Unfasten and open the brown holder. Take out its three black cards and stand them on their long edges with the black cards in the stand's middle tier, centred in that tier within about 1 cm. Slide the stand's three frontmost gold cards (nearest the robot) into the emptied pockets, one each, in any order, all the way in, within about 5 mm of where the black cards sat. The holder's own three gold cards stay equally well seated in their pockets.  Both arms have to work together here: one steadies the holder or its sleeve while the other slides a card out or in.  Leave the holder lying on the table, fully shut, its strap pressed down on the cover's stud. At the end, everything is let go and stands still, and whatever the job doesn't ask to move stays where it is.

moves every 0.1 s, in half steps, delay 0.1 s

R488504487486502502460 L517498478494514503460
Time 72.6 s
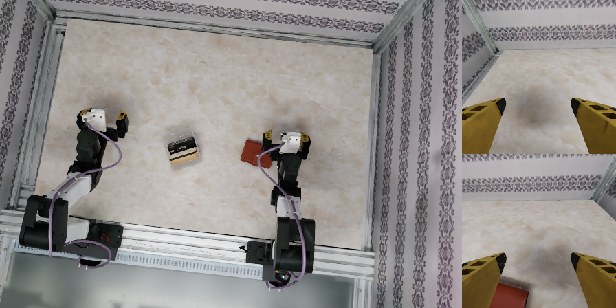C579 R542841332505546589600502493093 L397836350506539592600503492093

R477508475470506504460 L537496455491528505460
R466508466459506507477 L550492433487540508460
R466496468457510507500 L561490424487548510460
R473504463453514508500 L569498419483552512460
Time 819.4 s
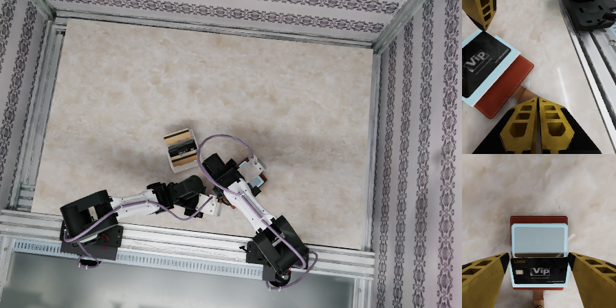C579 R509851297524595518566498425084 L487858277569571485476503403000

R482508488493498509500 L482526498497500510500
R487508492495498507500 L482526498499500510500
R489506493 L482526498499500510500
R494504497 L482526498497500510500
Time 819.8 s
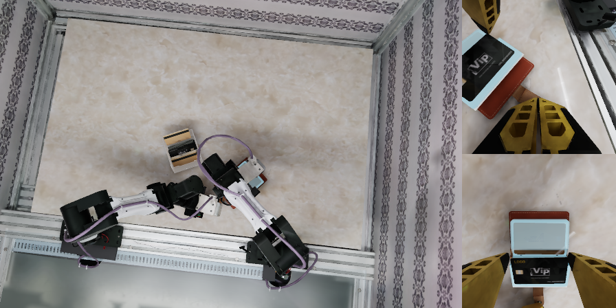C579 R507851296521596516567498425084 L487858277569571485476503403000

R496504498 L482526498497500510500
L482526498499500510500
L482526498499500510500
L482526498497500510500
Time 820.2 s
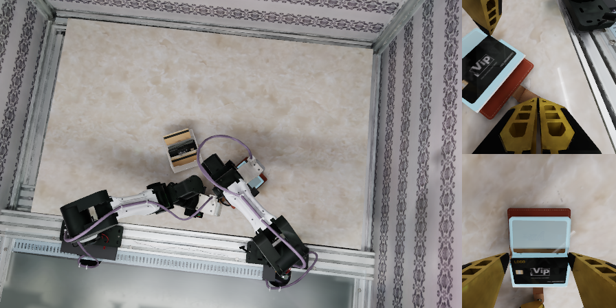C579 R507851296520597515567498426084 L487858277569571485475503403000

L482526498497500510500
L482536498499500510500
L484546500499500510500
R504506502498504500500 L484544498497500510500
R510510503498506502500 L484544498499500510500
R515508508498506502500 L484544498499500512500
R520508512 L484544498499500512500
R522506515 L484544498499500512500
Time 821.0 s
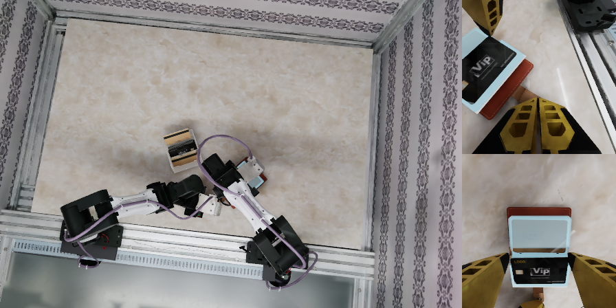C579 R507852296519597515567498426084 L487858277569570484475502403000

R522504515 L484544498499500512500
R520504514 L482544498499500512500
R520502514 L481544496499500512500
R522502515 L481544496499500512500
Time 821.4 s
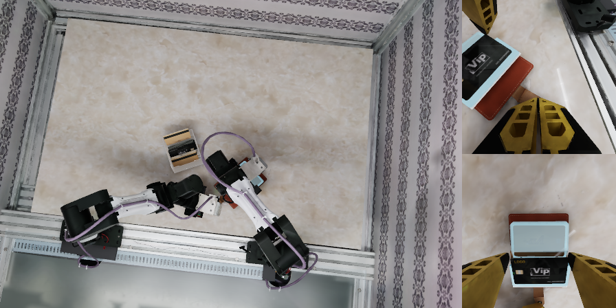C579 R508852297519597514567498425084 L487858277569570484475502403000

R522502513 L481544496499500512500
R518502512 L482544498499500512500
R517500510 L482544498499500512500
R517500510502504496500 L482544498499500512500
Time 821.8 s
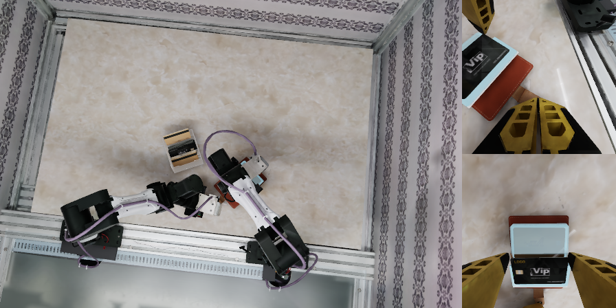C579 R509852298517598514567498426084 L487858277569570483475502403000

R517500510502504496500 L482544498499500512500
R517500510502504496500 L482544498499500512500
R517500510502504496500 L482544498499500512500
R517500510503504494500 L482544498501500512500
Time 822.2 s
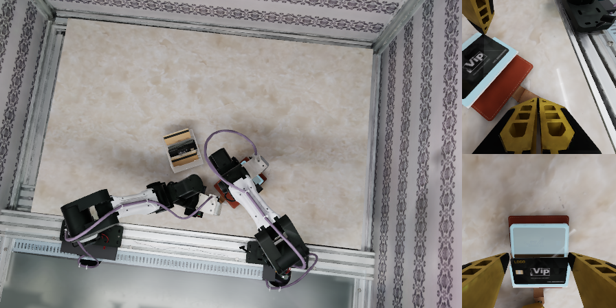C579 R509852298516598513567498426084 L487858277569570483475502403000

R517500510503504494500 L482544498502500514500
R517500508503504494500 L482544498502500514500
R515500508503504494500 L482544498501498512500
R511500505503504494500 L482544498501498512500
R506500501502502496500 L482544498502498514500
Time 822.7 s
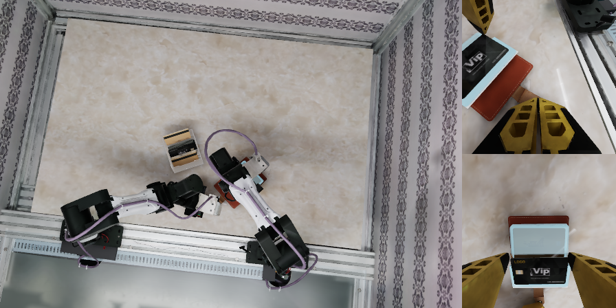C579 R509852298516598513567499426084 L487858277569570483475502403000

R502500498 L482544498500498514500
R495502495 L482544498500498514500
R498502496 L482544498500498514500
R500502496 L482544498500498514500
L482544498500498514500
L482544498500498514500
L482544498500498514500
L482544498500498514500
L482544498500498514500
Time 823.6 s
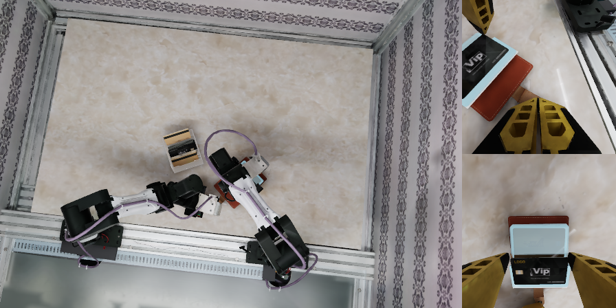C579 R509852298517598513567498426084 L487858277570570483475502403000

L482544498500498514500
L482544498500498514500
L482544498500498514500
R500502498498500500514 L482544498500498514500
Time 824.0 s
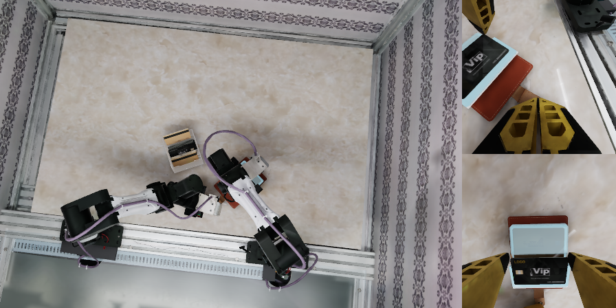C579 R509852298518597514566498425084 L487858277570570483475502403000

R500502498498498500509 L482544498500498514500
R500502498498498500506 L482544498500498514500
L482544498502498514500
L482544498502498514500
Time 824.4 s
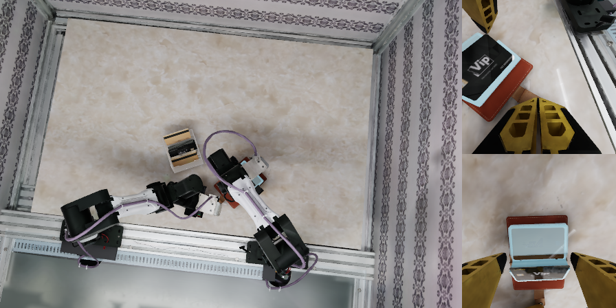C579 R509852298518597513566498425092 L487858277570570483475502403000

L482544498500498514500
L482544498500498514500
L482544498502498514500
L482544498502498514500
L482544498500498514500
L482544498500498514500
L482544498500498514500
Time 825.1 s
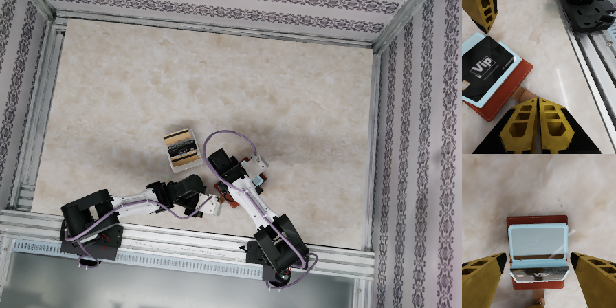C579 R509852298518597513566498425092 L487858277570570483475502403000

L482544498500498514500
L482544498500498514500
R495498495500498502500 L482544498502498514500
R493498491500494502500 L482544498500498514500
R491498489 L482544498500498514500
R488498485 L482544498500498514500
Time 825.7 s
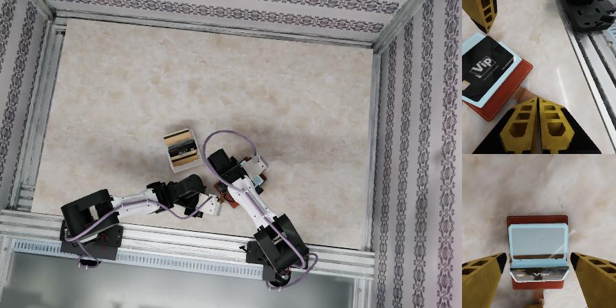C579 R509852298518597513567497426092 L487858277570570483475502403000

R488498487 L482544498502498514500
R490500487 L482544498502498514500
R495498489 L482544498500498514500
R495498493 L482544498500498514500
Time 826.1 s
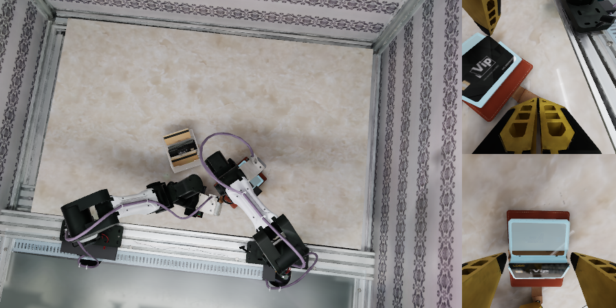C579 R508852296518597513569497428092 L487858277570570483475502403000

R495496495 L482544498500498514500
R495496495 L482544498500498514500
R495496495 L482544498500498514500
R497496494 L482544498500498514500
R498496496 L482544498500498514500
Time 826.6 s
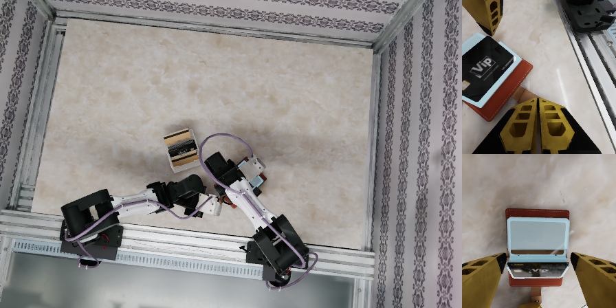C579 R507853296519597513569496428092 L487858277570570483475502403000

R498494498 L482544498502498514500
R496494500 L482544498502498514500
R498496500 L482544498500498514500
L482544498500498514500
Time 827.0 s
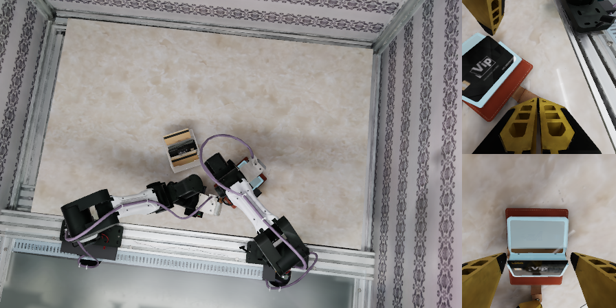C579 R507852296518597514569498427092 L487858277570570483475502403000

L482544498500498514500
R500500500498500500495 L482544498500498514500
R500500500498500500495 L482544498502498514500
R500500500500500500490 L482544498500498514500
R500500500500500498490 L482544498500498514500
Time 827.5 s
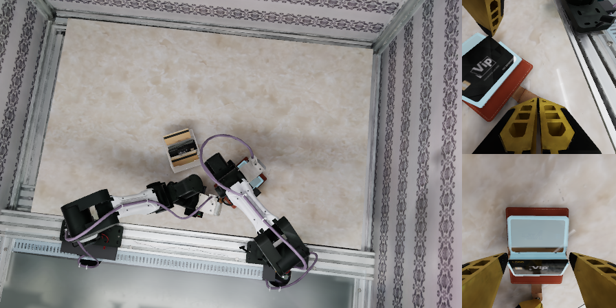C579 R507852295517598514569498427087 L487858277570570483475502403000

R500500502500500498490 L482544498502498514500
R502500502500500498490 L482544498500498514500
R500500502500500498495 L482544498500498514500
R500500500500500498495 L482544498500498514500
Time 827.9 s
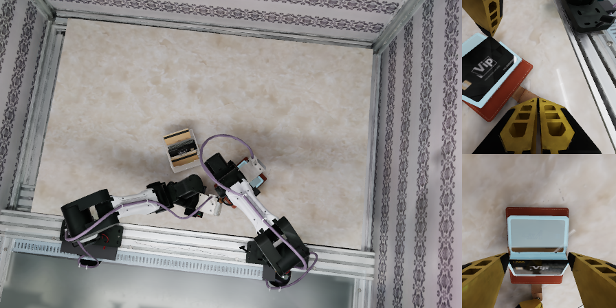C579 R507852295517598514569498427084 L487858277570570483475502403000

R500500502500500498495 L482544498500498514500
R502500502500500498505 L482544498502498514500
L482544498502498514500
L482544498500498514500
L482544498500498514500
L482544498500498514500
L482544498502498514500
L482544498502498514500
R505500505493500505500 L482544498500498514500
R509502511487500512500 L482544498500498514500
R512502515480498519500 L482544498500498514500
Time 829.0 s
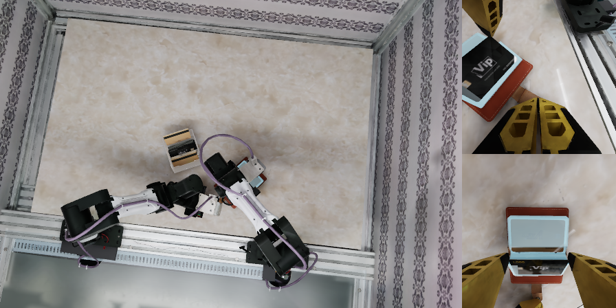C579 R507852296517598513568498427084 L487858277570570483475502403000

R514504516477498525500 L482544498502498514500
R512504515480494521500 L482544498500498514500
R512502515486494516500 L480544498500498514500
R514500518491492511500 L480544498500498514500
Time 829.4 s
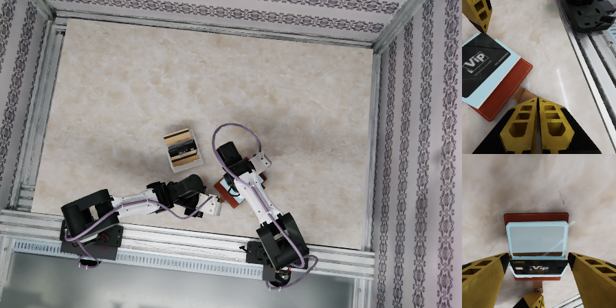C579 R510852298507600502567497426084 L487858277570570483475502403000

R514500518493494509500 L480544498500498514500
R517498520495494509500 L480544498500498514500
R517498520495494509500 L480544498500498514500
R519498520497496506500 L480544498500498514500
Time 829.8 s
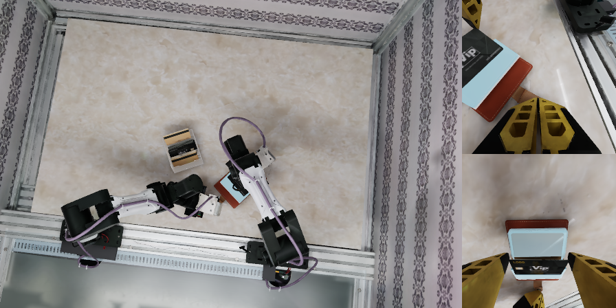C579 R512851301503600499568497427084 L487858277570570483475502403000

R519498520498496504500 L480544498500498514500
R516498516 L480544498500498514500
R514498516 L480544498500498514500
R514498516 L480544498500498514500
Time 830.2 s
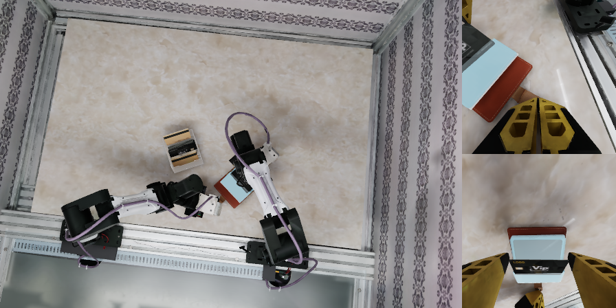C579 R514850303502600498568497427084 L487858277570569483474502403000

R516498518 L480544498500498514500
R521496522 L480544498500498516500
R521494524 L478544499500498516500
R521494522 L478544499500498516500
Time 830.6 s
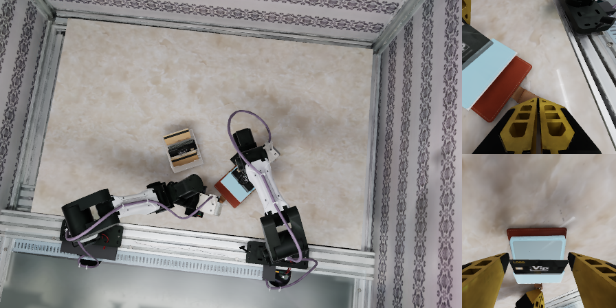C579 R515850304500600496568497427084 L487858277570569483474502403000

R519494520506496497500 L477544497500498516500
R519494520506496497500 L477544497500498516500
R519494520505496495500 L475544497500498516500
R518496518505496495500 L475544497500498516500
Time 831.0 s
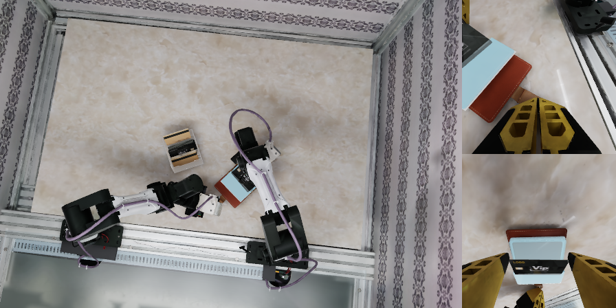C579 R515850304499600495568497427084 L487858277570569483474502403000

R518496518505496495500 L475544497500498516500
R516496516505498495500 L475544497500498516500
R514498514505498495500 L473544497500498518500
R512498513505498495500 L473544495500498518500
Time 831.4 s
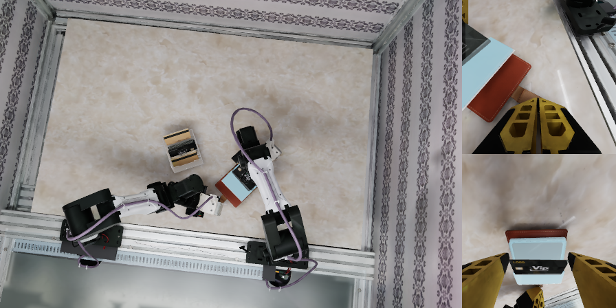C579 R516850304498600495569497428084 L488858277571568483474503403000

R512498513505500495500 L471544495498498518500
R512498513505500495500 L471544495498498518500
R509500511505500495500 L471544495498498518500
R509500511505500495500 L471544495498498518500
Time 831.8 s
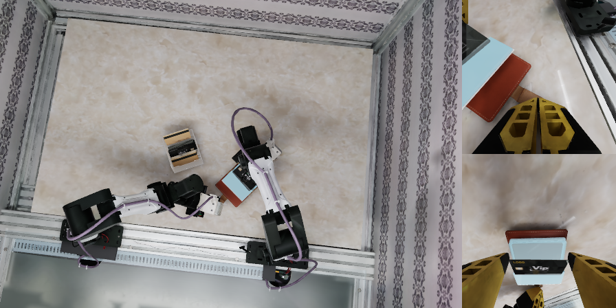C579 R516850305498600495569498428084 L488858277571568484475503403000

R509500511505500495500 L471544495498498518500
R512498515505498495500 L471544493498498520500
R514498516503498496500 L469544494498498520500
R517498520 L469544494498498520500
R517496522504498498500 L469544494498498520500
R519494522 L467544492496498521500
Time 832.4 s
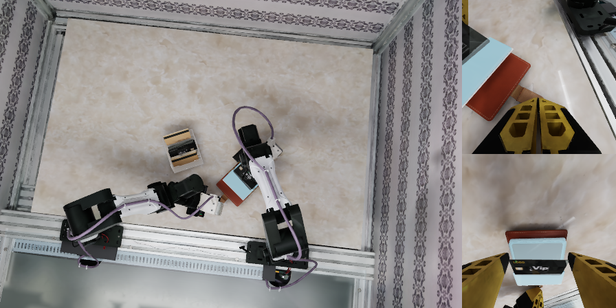C579 R517850306498600495570497429084 L489858278572568484475504403000

R519494522504498498500 L467544492496500521500
R514494518 L467544490496500521500
R510496515 L466542488496500521500
R505496511 L467540490496500521500
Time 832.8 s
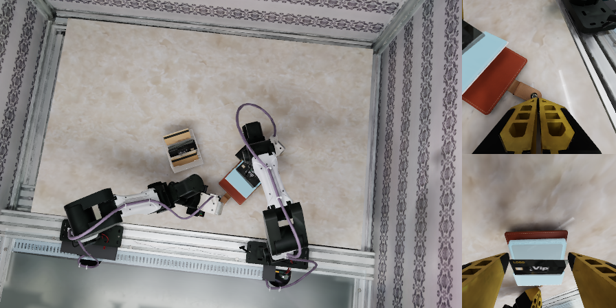C579 R519850307498600494571497429084 L489859278571568485475505403000

R505496511 L469538490494500519500
R505496511 L468538488494500519500
R505496511 L469538490494500519500
R505496511 L469538490494500519500
R505496511 L469538490494500519500
R505500507507498495500 L468538488494500519500
R503504506509498493500 L469538490494500519500
R505506507511498493500 L468538488494500519500
R509506505509498491500 L469538490494500519500
R511506507511498491500 L468538488494500519500
R511504509511498489500 L468538488494500519500
R511502509511496489500 L469538490494500519500
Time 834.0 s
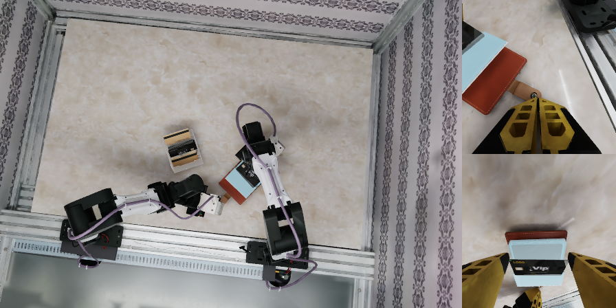C579 R519850307498600495571497430084 L489859278571568485475505403000

R511502509511498489500 L469538490494500519500
R511502509511498489500 L468538488494500519500
R511502507511498489500 L469538490494500519500
R511502507511498489500 L469538490494500519500
R511502507509498491500 L468538488494500519500
R511502507509498491500 L469538490494500519500
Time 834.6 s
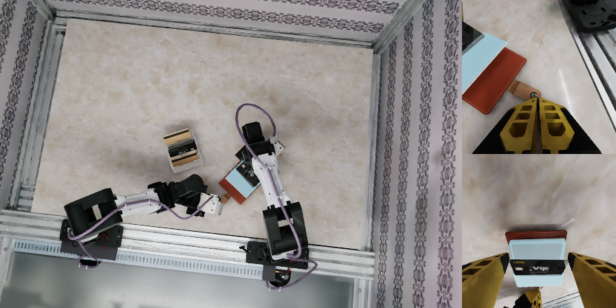C579 R520850308500600496571497430084 L488859278571569485475505403000

R504502502507498495500 L471536489496500519500
R488502487 L471536489496500519500
R482500482497500510500 L471536489496500519500
R482498486497500510500 L471536489496500519500
